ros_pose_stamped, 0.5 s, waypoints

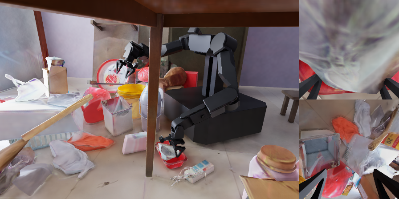R 592 -64 461, 52 12 -85, 78 33 52, 81. L 374 331 61, 4 -2 -100, -13 -99 2, 88. Camera 834 1159 731, -32 -88 -34, -94 34 0
right_pose: {position: {x: 0.5924, y: -0.0639, z: 0.4615}, orientation: {x: 0.541, y: 0.795, z: 0.203, w: 0.186}}
right_gripper: {position: 0.0809}
left_pose: {position: {x: 0.3737, y: 0.3308, z: 0.0609}, orientation: {x: 0.998, y: -0.066, z: 0.021, w: 0.010}}
left_gripper: {position: 0.0883}

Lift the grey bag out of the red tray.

right_pose: {position: {x: 0.5696, y: -0.0950, z: 0.4651}, orientation: {x: 0.655, y: 0.678, z: 0.333, w: 0.008}}
right_gripper: {position: 0.0819}
left_pose: {position: {x: 0.3986, y: 0.2973, z: 0.1756}, orientation: {x: 0.987, y: -0.129, z: 0.079, w: 0.047}}
left_gripper: {position: 0.0659}
